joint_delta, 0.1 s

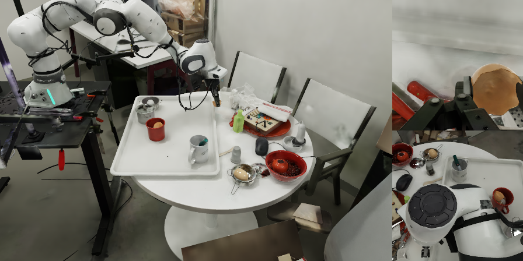R joints -3 66 12 -73 -23 151 15, 782 85 77, 24 1 -97, -9 100 -2, 43. Camera 644 -1200 828, 2 81 -59, 100 -2 0

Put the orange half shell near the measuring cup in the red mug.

R467373495303495568538460
